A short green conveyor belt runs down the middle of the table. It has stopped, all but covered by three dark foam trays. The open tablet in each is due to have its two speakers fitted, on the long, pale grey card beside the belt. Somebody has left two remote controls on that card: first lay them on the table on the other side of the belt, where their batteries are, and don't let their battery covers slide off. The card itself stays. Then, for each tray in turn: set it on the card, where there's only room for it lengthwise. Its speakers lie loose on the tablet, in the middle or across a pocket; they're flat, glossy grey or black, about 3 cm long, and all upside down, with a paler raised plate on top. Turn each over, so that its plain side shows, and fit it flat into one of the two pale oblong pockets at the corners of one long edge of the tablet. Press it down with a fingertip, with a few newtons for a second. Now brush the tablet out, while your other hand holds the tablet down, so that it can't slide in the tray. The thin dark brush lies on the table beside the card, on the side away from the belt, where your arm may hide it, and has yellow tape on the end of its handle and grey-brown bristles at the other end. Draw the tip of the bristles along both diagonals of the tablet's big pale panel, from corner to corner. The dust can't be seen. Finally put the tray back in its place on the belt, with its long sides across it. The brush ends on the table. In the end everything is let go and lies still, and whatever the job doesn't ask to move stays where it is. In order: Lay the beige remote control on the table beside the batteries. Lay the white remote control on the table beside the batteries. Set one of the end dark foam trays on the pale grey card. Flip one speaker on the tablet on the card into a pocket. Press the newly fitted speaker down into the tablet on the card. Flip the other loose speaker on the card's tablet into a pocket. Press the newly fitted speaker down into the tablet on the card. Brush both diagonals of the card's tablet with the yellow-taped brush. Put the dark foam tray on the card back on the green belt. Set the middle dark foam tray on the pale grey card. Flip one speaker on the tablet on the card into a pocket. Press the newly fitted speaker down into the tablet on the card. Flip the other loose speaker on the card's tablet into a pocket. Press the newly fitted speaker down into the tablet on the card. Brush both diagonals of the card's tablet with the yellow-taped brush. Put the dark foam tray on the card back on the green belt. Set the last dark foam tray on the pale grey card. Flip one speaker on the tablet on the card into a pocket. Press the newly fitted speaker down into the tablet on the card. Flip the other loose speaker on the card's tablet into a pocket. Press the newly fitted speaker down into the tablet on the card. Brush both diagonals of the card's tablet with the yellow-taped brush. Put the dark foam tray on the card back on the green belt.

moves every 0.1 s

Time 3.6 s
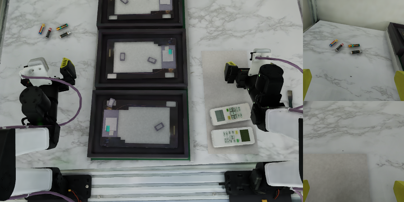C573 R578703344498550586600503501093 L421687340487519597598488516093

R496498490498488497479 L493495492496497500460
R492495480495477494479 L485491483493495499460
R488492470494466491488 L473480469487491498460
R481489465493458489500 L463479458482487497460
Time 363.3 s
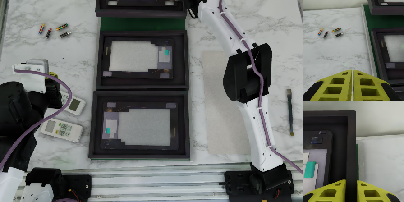C573 R529691410496567574600506500011 L434665320506548587600501493000

R538472489500492500490
R547451487504488501490
R540439484508483503490
R527437483510478504490
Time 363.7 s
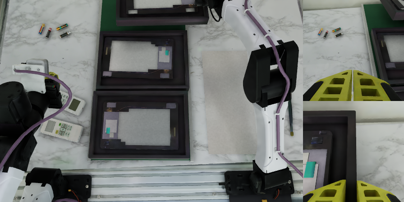C573 R548690403492573568600506505011 L434665320506548587600501493000

R509448480510474504490
R498466475507472503490
R491482470503470502490
R491490468501470501490
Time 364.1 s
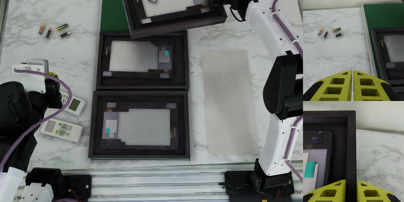C573 R552681397476569569596508525011 L434665320506548587600501493000

R493489467501470502490
R498486466502472502490
R499483465503472503490
R497483463502472503490
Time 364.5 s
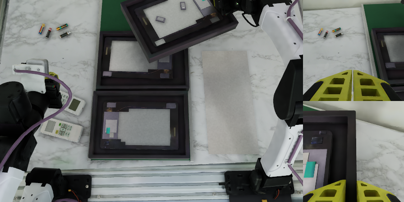C573 R555680389462567563589508545011 L434665320506548587600501493000

R494488461501471503490
R493494458498470503490
R493502454495470502490
R494507451493470502490
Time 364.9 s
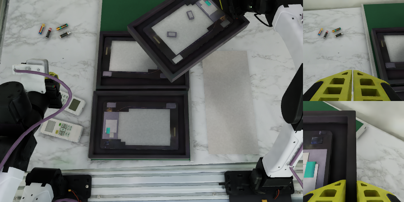C573 R557676384450564558577503564011 L434665320506548587600501493000

R494509449492470503490
R494509448492470503490
R493509448491471504490
R492508449491471504490
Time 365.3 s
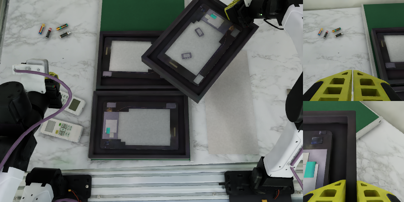C573 R560679377441566547562499579011 L434665320506548587600501493000

R491507450491471505490
R491509450490471506490
R492515449487471507490
R493523447484472507490
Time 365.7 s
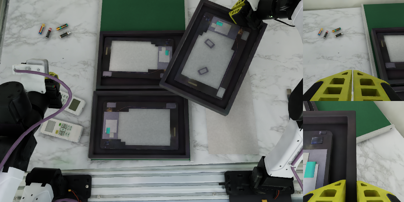C573 R561676372436566539544490589011 L434665320506548587600501493000

R493528445481472507490
R493528442479473508490
R492526440479473509490
R492525438479474509490
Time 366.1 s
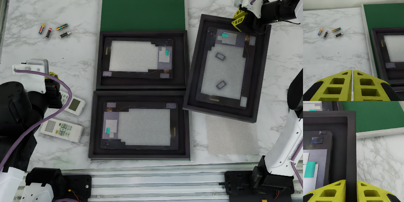C573 R564681366432570523519486597011 L434665320506548587600501493000

R491532440478477510490
R490539443478481510490
R489540450477487511490
R488539454477492511490
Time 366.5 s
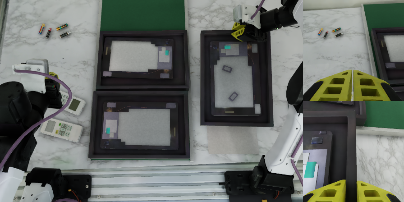C573 R565689361431571513502484599011 L434665320506548587600501493000

R488530458476496511490
R488522461476497511490
R488515463477498511490
R488513463476499511490
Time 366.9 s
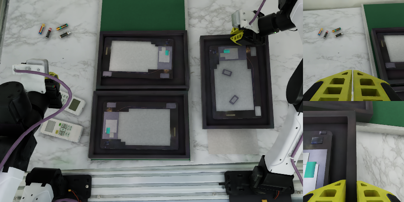C573 R565693361431571512500483599011 L434665320506548587600501493000

R488513462475499511490
R488513461475499511490
R489512461475499510490
R491506462476500508490
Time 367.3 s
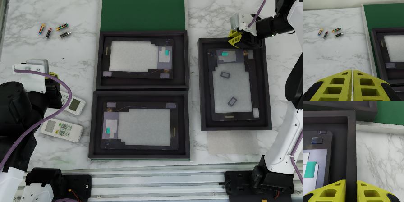C573 R564697360428569509499487599011 L434665320506548587600501493000

R492498465479500506490
R493493467481500505490
R494493469482500504490
R495494472483500503490
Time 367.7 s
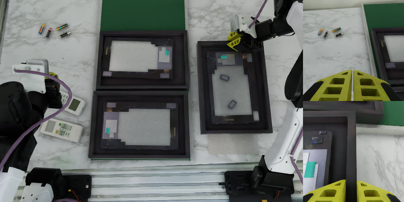C573 R563697357425566505499492600011 L434665320506548587600501493000

R496495475485500502490
R497496479487500501490
R498497483490500501490
R498497486492500500490
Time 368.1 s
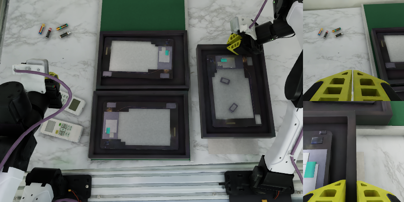C573 R562696353425566500499500600011 L434665320506548587600501493000

R499497490494500500490
R499498492495500500490
R500498495497500500490
R500499498
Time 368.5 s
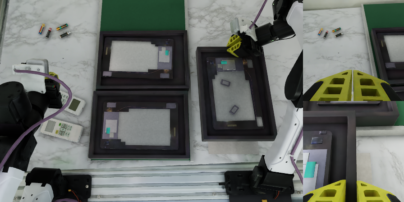C573 R562696351424565497499505600011 L434665320506548587600501493000

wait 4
R501505502
R501511502
R501517502502500499490
R501523503
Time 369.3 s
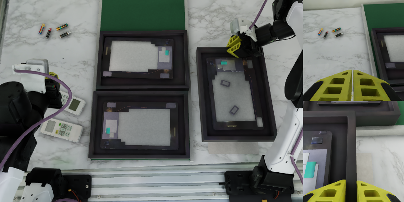C573 R562696350424565496499505600011 L434665320506548587600501493000

R501527503503500499490
R501526505504500499490
R501524505504500499490
R501522506504500499490
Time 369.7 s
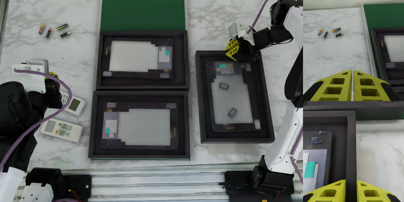C573 R562701350424565497499504600011 L434665320506548587600501493000

R501521505504500499490
R501521504503500499490
R501519503
R501519503
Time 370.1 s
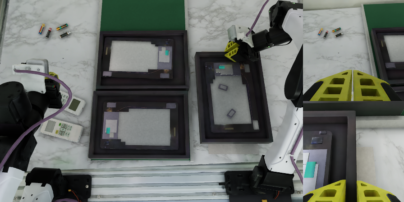C573 R562704350424565498499502600011 L434665320506548587600501493000

R501520502
R501519502
R501516502
R501514503
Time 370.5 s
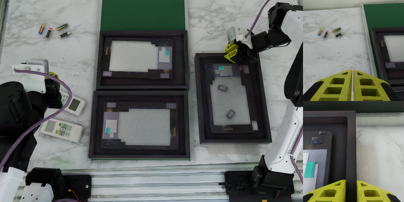C573 R562705350424565498499502600011 L434665320506548587600501493000

R501512502
R501512502
R501512502
R501510502
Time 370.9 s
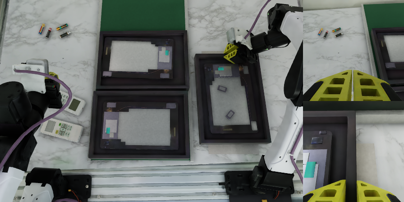C573 R562707350424565498499502600011 L434665320506548587600501493000

R501507502
R500503501
hold
hold
